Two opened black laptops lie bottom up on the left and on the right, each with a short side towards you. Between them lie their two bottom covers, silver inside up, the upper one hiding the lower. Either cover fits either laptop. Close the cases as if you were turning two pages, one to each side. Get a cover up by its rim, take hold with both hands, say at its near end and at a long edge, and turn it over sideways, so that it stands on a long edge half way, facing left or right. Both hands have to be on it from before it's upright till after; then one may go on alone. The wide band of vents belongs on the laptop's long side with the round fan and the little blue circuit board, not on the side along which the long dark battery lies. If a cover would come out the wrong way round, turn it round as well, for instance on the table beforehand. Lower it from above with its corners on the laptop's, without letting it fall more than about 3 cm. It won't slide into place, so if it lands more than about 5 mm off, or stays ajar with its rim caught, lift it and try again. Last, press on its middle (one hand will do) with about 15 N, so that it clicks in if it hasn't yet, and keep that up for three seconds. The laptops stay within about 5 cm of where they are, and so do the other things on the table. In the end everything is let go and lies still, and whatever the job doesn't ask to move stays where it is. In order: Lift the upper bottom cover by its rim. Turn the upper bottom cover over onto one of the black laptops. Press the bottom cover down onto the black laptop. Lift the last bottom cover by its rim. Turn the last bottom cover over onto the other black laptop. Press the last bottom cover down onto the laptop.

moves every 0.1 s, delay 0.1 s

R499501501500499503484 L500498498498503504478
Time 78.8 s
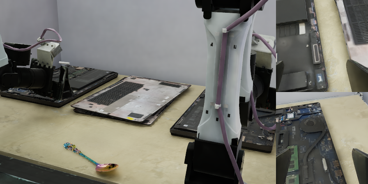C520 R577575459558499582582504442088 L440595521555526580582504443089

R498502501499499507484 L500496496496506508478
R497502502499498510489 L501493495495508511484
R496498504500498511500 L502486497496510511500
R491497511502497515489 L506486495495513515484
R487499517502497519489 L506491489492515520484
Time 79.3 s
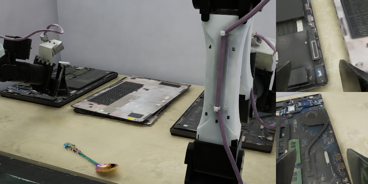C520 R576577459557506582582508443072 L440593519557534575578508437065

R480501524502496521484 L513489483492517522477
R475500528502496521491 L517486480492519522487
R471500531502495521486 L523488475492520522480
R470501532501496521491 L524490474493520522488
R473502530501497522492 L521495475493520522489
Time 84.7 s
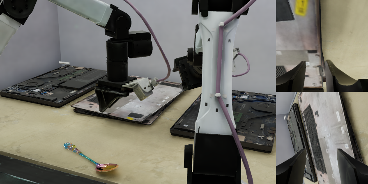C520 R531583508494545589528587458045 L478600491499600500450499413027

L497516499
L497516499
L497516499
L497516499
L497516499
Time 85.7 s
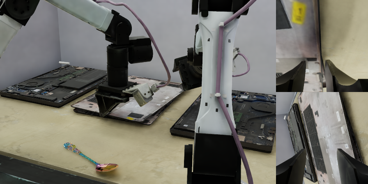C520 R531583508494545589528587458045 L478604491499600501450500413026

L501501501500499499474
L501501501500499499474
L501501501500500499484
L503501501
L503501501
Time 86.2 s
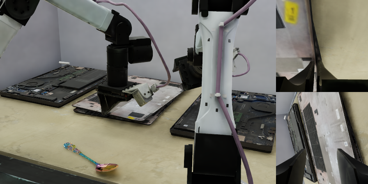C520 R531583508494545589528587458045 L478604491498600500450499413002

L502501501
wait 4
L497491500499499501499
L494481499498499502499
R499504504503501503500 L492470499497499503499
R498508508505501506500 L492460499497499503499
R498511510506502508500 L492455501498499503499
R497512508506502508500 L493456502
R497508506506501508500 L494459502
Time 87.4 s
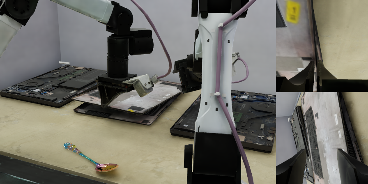C520 R531585511494541591523589461045 L478597491497600497451496413002

R496506504505501506500 L495464503
R496509501502500505500 L495469504502500501499
R496511498500500504500 L496473505
R497512497499500503500 L497477505503499500499
R497512496499499503500 L498478506503499500499
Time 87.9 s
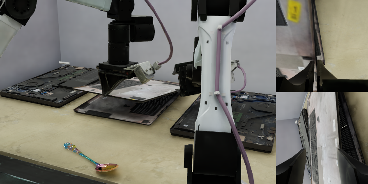C520 R531587514494536593518592466045 L479588491497600496450495413002

R497513496499499503500 L498479506503499500499
R496514496499499503500 L498479507503499500499
R497513495498499502500 L498481507503499500499
R497510495 L497485506
R497508494 L495489505
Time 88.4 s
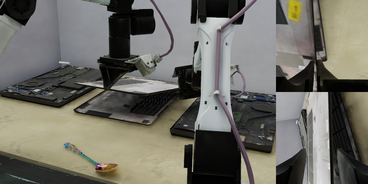C520 R531590515494535593516593466045 L480584491499600497450497414003

R497507494 L495491505
R497507494 L495491505
R497507494 L495491505
R497507494 L495492505
R498507495 L496494504
R499505497 L497497503
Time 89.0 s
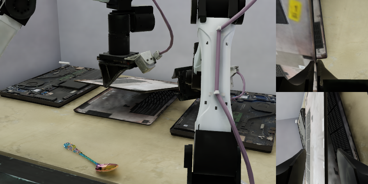C520 R530591514493536593515593466045 L479583492499600497450497413003

L498498502
L500498501
hold
hold
hold
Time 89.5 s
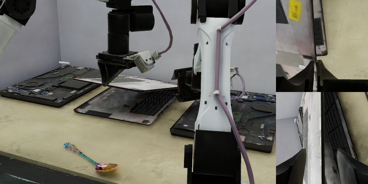C520 R530591513492536593515592465045 L479582493498600498450497413003

hold
R495503505501502502500
R489504509502504504500
R485506513502504504500
R486503515503505503500
R492496517504505502500
R498489518505505501492
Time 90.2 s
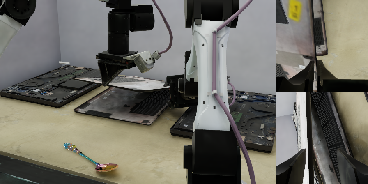C520 R523597514490539592511592462045 L479582493498600498450498413003

R501485519506505500492
R500486517506504499494
R499489516505503499500
R497491514504503499500
R498490514504503499500
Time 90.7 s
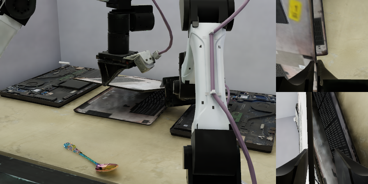C520 R521597517491537593509593464037 L479582493498600499451498413003

R501489512504503499463
R503489511503502499463
R505494508501502499477
R504508501496502497494
R504507501496502497494
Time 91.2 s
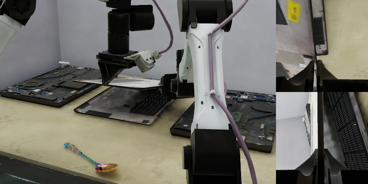C520 R519593520491530595507595470007 L479582493498600499451498413002

R504507501496502497494
R504507501496502497494
R504507501497502497494
R504507500497502497494
R504507499498502497494
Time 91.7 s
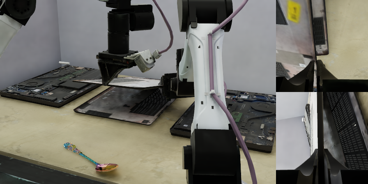C520 R519593520491531595507595469007 L479582494498600499452499412002

R504507499498502497494
R504507498498501497494
R504507498498501497494
R504507498498501498494
R504507498498501498494
R504505499499502500494 L499500499499500500514
R504505499501502502494 L499500499499500500513
R504501500503502503494 L501495499503499497517
R502495501506502506494 L504490500507498495507
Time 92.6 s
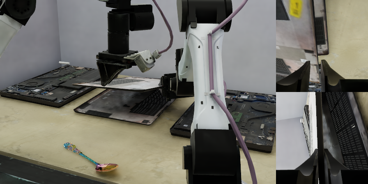C520 R519593521493531595510595469007 L479582494498600499452499413015

R501489501510502506494 L502487491511493489509
R500482501514501505494 L501486482514489484505
R501475500516500503494 L500489475515486480506
R501468501518499502494 L506488475517484476500
R503462500517498501494 L513492479519483474505
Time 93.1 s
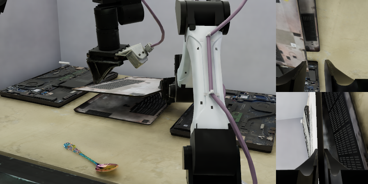C520 R519595520494528596512596473007 L475576486509599510457513411025

R503459500516496500494 L516496482519482475500
R506453498513495498494 L518498484519481475505
R509448496511493497494 L518497485519481475500
R512442492508492495494 L517496486519481475505
R513437489505492494494 L516493486519481474500
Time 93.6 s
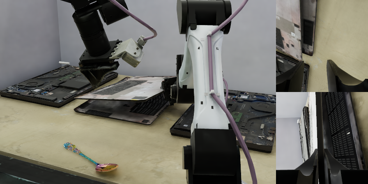C520 R522594519495526596522594476007 L476574475530590532475540412032

R511434488504491493494 L517492488519482473500
R508434487503490492494 L517491490519482472500
R504435485503490492494 L518491495519482472500
R501436485502490492494 L519491500519481471500
R499437484502491492494 L520491504519481471506
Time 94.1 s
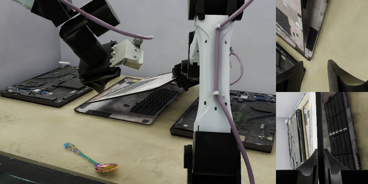C520 R530584514498535594539586468007 L479573466545572553497561420034

R498438485502492492494 L519491506519481471506
R499437486502493492494 L519491506519481471506
R500438486502494492494 L519493505518481471500
R501439486502495492494 L517497504518482472500
R501441487503496493494 L515498503517483474500
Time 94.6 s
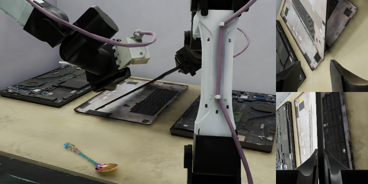C520 R532574507500545589556574463007 L485569466552545572526572436041

R499447491504496495494 L510497504514485478500
R497449495507497498494 L507499503511488483500
R495451499509497501494 L502502503508490488500
R494452501510497503494 L500507502507492492500
R494451502511498503494 L498512501506493495500
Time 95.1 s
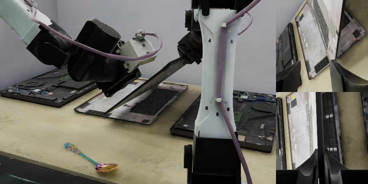C520 R535567503504551586566563460007 L490568466551525582546573449041

R493451503511498504494 L497514500505494496500
R493449503512498504494 L497515500505494497500
R494448504513498504494 L497515499505495497500
R493449505513498505494 L496514500504495497500
R492451506514498506494 L495514500503495498500
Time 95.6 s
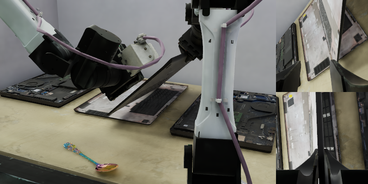C520 R536565501506552585569560458007 L490569465550520585550573454041

R492452507514498507494 L495511500503496498500
R492453507515498507494 L495511500502496499500
R491453508515498507494 L496512500502497499500
R491453508515498507494 L495513500502497500500
R491454508515498507494 L496512500501497500500
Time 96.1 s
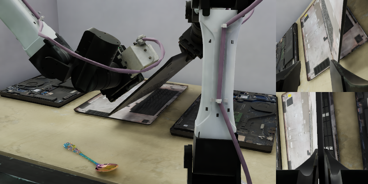C520 R536564500506553585569559458007 L490570465549518586552573456041

R492457510515499507494 L497507500
R493464511513498506494
R494473512511498505494
R496482512508499503494
R498490509506499501494
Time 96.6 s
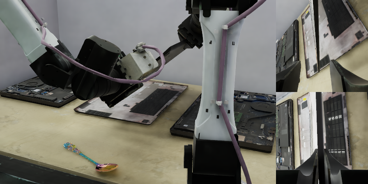C520 R534555501503546589567565464007 L489572466546517587552574458041

R500495506504500500494
R502499504
R501502502
R501505501
R501507500
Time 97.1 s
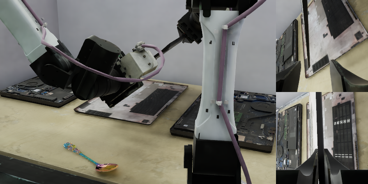C520 R534551503502540591566568469007 L489572466546517587553573458041

R501507499
R501507499
R501507499
R501507499
R501507499
R501507499
R501507499
R501507499
R501506499
R501506499
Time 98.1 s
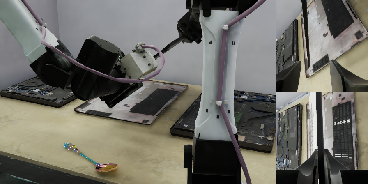C520 R534552503502541591566568468007 L489572466546517587553574458041

R500505499
R500504499
R500503499
R500503499
R500502499
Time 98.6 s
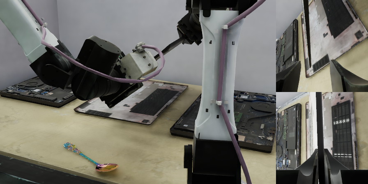C520 R534552503502541591566568468007 L489572466546517587553574458041

R500502499
hold
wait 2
L504497509502500502500
L508494517503501504500
L508494517503500503500
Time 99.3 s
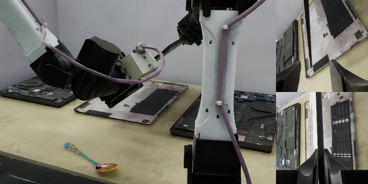C520 R534553503502542591566568468007 L489572466547517587551575457041

L510494520503500502500
L512495519
L514496519502501501500
L512497515
L511497513501500499496
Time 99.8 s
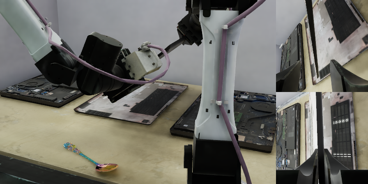C520 R534553503502542591566568468007 L491571472547517587547578459041

L511498511
L511498513501499498500
L510499514
L509499514501498498500
L509499513501498498500
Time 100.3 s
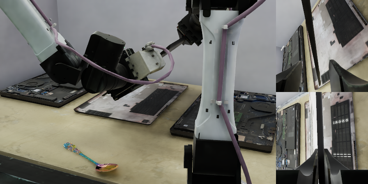C520 R534553503502542591566568468007 L493571475547517587546579460038

L508498511500498497463
L507498508500498497463
L506498506500499497477
L505498505501499499495
L505498505501499499495
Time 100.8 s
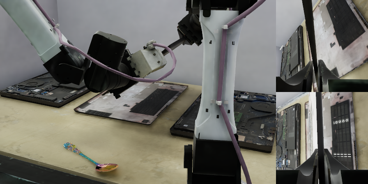C520 R534553503502542591566568467007 L494571477546517587548578460006

L505498505501499500495
L505498504
L504497504
R497500500 L502497503
R496501499 L501497502
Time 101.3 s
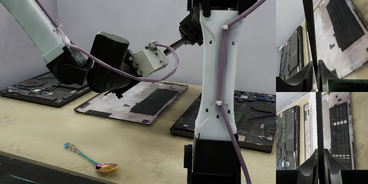C520 R535553503504541591566568467007 L495572477545516588549578460006

R495501499 L501498501
R495502499 L501498500
R495502499
R496502498
R496500497496499497494 L503498498498501496495
R497499495494499493494 L504498496496501492495
R499500491490500488494 L507498493494501488495
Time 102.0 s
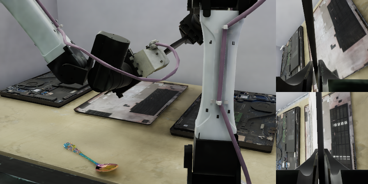C520 R535552503504541591566567467007 L495571478545516588549578461006

R501503487486501485494 L508499491492501484495
R501500486484501481494 L511498488490501480495
R500496485482501478494 L512497487488501477495
R498495485481500476494 L513496485487501475495
R498497485480500475494 L513497484486501474495
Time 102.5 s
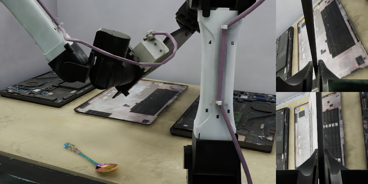C520 R535545503514546588577551461007 L498570476547514587563564455006

R498500484479501475494 L513498483486502474495
R499501484479501475494 L514498482485502474495
R500501483479501475494 L515497481485502474495
R503502482479502475494 L517497480485502474495
R504503481479502475494 L519497479485502473495
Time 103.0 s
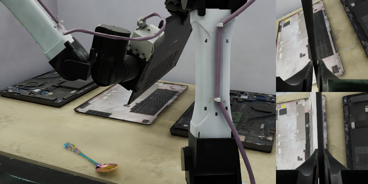C520 R532538502528551581587522457007 L503568472551512585578537449006

R505503481479502474494 L520497479485502473495
R506505482479502474494 L522498478485502472495
R507505483480502473494 L523498478485502472495
R507507483480502473494 L524498478485502472495
R508507484481503473494 L525498478485502472495
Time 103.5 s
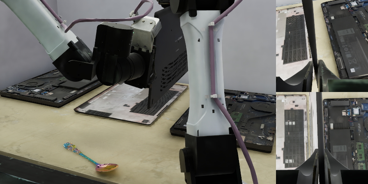C520 R530533501542552574589491456007 L510566466554508584584507446006

R509507485481503473494 L525497479485502471495
R510507486482504473494 L525497480485502471495
R511508487483504473494 L526497480486502471495
R512508487483504472494 L526497480485502471495
R513508488484505472494 L526497480485502471495
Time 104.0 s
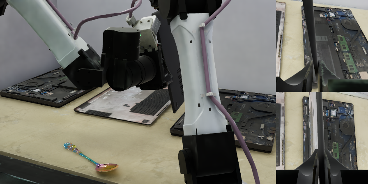C520 R529534500556549567583460461007 L520565461556503583581475447006

R514508489485505472494 L525496481485502470495
R515511488485505472494 L526497481486503471495
R516514486485506472494 L526499481486504472495
R514512489487506475494 L520498484487505476527
R511507492490506478494 L514495487488506479527
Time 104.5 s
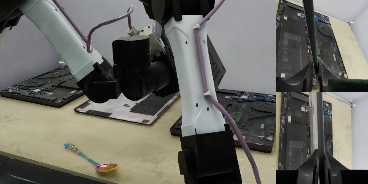C520 R529538498567543561569434471007 L529565455557498582570448451007

R511501495493507481494 L508493490490507482524
R515496495496508482494 L506495491491508485500
R519493495498509483494 L500498483491511487500
R520490495499509484494 L495500474491514489500
R518489497500509484494 L486505464492516492500
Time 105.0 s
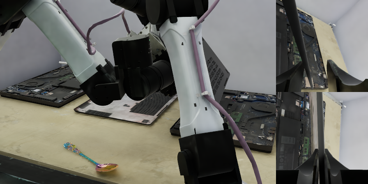C520 R527542498570539559561423479007 L533562452561494579557435451031

R516490499500508485494 L480505458492517495500
R518492500500508484494 L471499469493514497500
R521493499500508483494 L463496487493509500500
R524493498500508483494 L461497505494504502500
R526492497500509483494 L458503514495501505500
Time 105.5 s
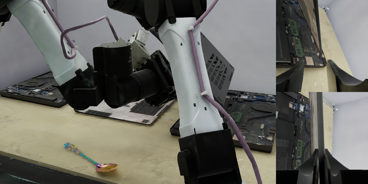C520 R527543500573534559553417482007 L526566444571498570552435445031

R528487496501509483494 L457510518496501508500
R529483495502510484494 L457517520496500510500
R530486493502510483494 L456518520496500511500
R532486492502510484494 L456517519496500511500
R533486491502511484494 L457519517496500511500
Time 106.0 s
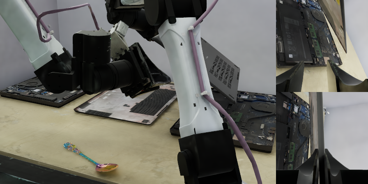C520 R528548502575528560542410489007 L512565452571504571559440445031

R533483490503511485494 L455521518497500511500
R532480490505511486494 L453523518497500512500
R530481488505511487494 L454524517497500512500
R530483488505511488494 L453523518497499512500
R529483488505511488494 L453522518497499513500
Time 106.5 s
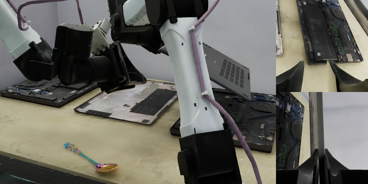C520 R532554503578520560529404495007 L499567461569512572566448446031

R528485488505511490494 L454525517497499513500
R527490488504511490494 L452526518497499514500
R527494489504511490494 L451528517497500515500
R526499489503511491494 L453530516497500515500
R526507490501511491494 L452530516497500515500
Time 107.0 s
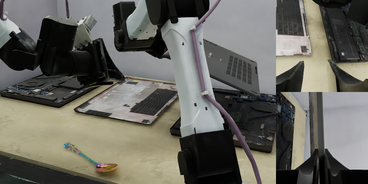C520 R535555502579511560519402494007 L485568470565520574573457447031

R525514491500510491494 L452531515497500515500
R524517491499509492494 L454532513497500515500
R525524490499509493494 L454528515497499513500
R526525491500509494494 L457526514497498510500
R526525491500509495494 L459525514496497509500
